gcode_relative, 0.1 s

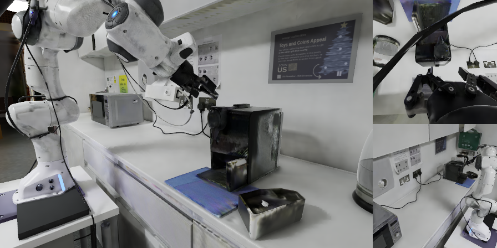R 377 -561 291, 85 4 -53, -2 100 4, 79. Camera -94 -1029 327, 63 76 -19, 77 -64 0

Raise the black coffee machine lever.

G91 G1 X-0.3 Y-0.3 Z0.0 A0.0 B0.0 C0.0 S78.9
